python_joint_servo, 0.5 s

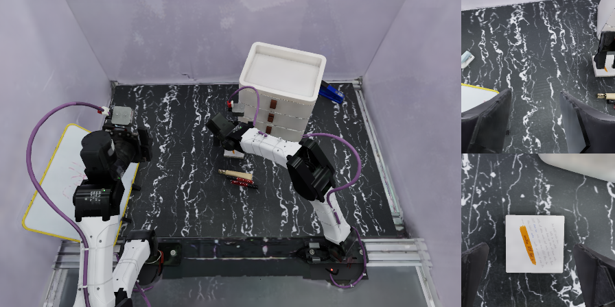R joints 48 126 101 -35 35 45, 405 24 67, 71 -9 -70, -11 -99 1, 91. L joints 1 42 63 -39 9 3, 251 286 323, 94 -14 -31, -14 -99 -1, 54. Camera -178 32 975, 50 0 -87, -1 -100 -1
right.servo_j([0.838, 2.207, 1.760, -0.602, 0.613, 0.777])
right.gripper.move(0.091)
left.servo_j([0.025, 0.740, 1.097, -0.681, 0.156, 0.050])
left.gripper.move(0.054)

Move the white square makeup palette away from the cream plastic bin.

right.servo_j([0.837, 2.218, 1.756, -0.603, 0.613, 0.779])
